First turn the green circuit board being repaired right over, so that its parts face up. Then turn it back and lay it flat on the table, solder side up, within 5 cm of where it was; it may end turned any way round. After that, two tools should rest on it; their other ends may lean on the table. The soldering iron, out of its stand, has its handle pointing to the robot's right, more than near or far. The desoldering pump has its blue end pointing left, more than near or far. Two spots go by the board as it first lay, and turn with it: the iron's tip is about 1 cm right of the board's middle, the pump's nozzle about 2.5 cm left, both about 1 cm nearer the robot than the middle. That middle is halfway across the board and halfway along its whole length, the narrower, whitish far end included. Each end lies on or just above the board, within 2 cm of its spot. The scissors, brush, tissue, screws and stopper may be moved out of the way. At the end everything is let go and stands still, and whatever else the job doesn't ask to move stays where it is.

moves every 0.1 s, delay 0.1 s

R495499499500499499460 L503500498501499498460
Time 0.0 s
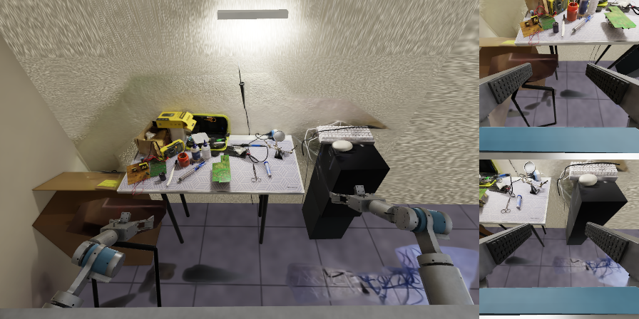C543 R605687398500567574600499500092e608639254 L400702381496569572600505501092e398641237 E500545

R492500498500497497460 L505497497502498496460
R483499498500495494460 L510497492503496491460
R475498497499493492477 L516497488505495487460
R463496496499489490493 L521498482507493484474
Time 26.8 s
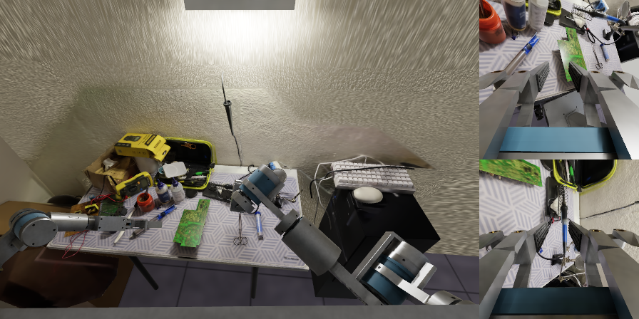C543 R497673388493575566517436575039e565621285 L423684363547580536586466464037e353617257 E500545

L478507523495520521500
L480506522496520520500
L479507522496519521500
L479507523496519521500
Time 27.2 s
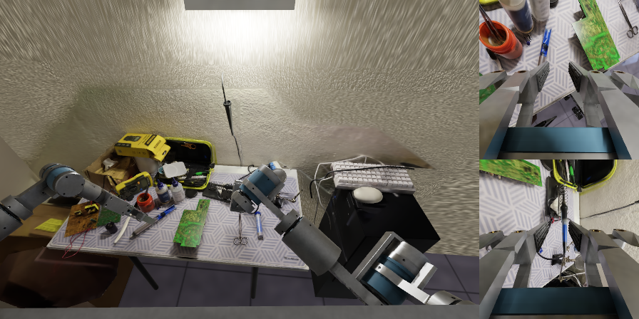C543 R497673388493575566517436575039e565621285 L413689371527595518579489439037e356606283 E500545

L486504518497514515500
L492502512498509510500
L496501505499504505500
hold
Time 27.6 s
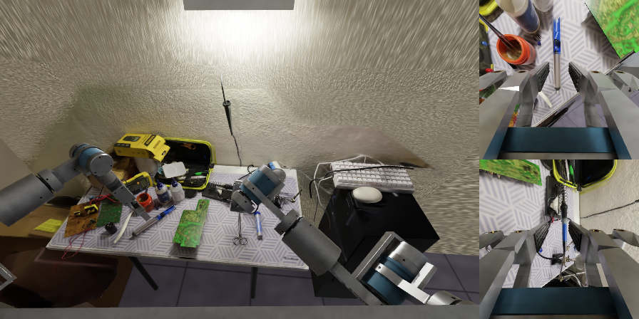C543 R497673388493575566517436575039e565621286 L409691376513599511569499427037e364601295 E500545

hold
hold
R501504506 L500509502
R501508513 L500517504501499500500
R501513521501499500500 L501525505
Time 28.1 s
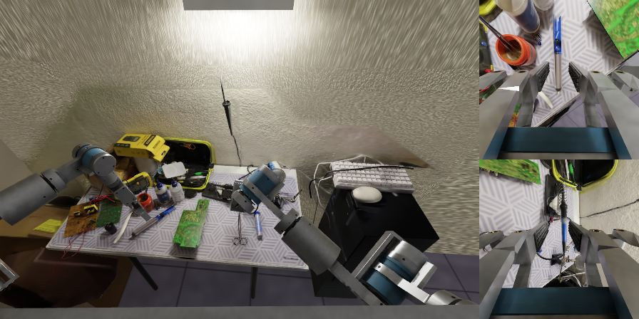C543 R498675391494575566517436575038e565620287 L408693377512599512570500428037e365602296 E500545

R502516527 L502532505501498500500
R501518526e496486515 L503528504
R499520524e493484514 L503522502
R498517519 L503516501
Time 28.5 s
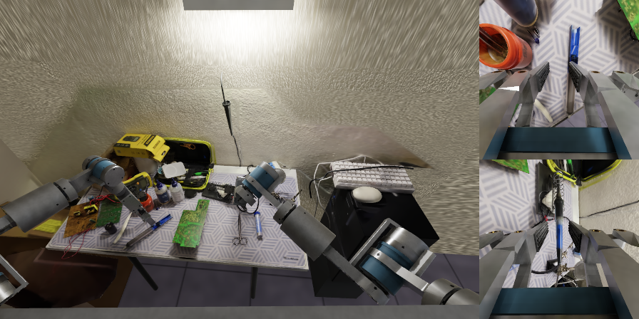C543 R499683402493575566517435574038e564616291 L409704380512598513571501429037e369606296 E500545

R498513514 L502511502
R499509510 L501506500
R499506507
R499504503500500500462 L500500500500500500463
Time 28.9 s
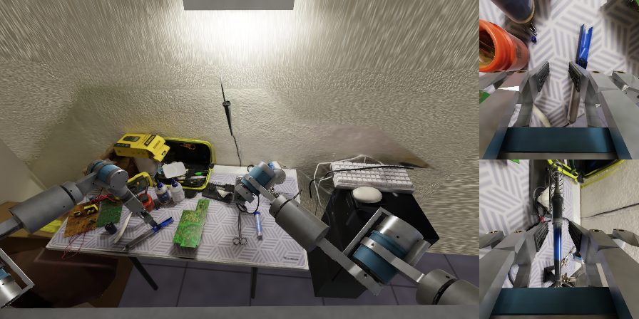C543 R498687406493575566517435574038e561612293 L409708379512598513571500430037e371607296 E500545

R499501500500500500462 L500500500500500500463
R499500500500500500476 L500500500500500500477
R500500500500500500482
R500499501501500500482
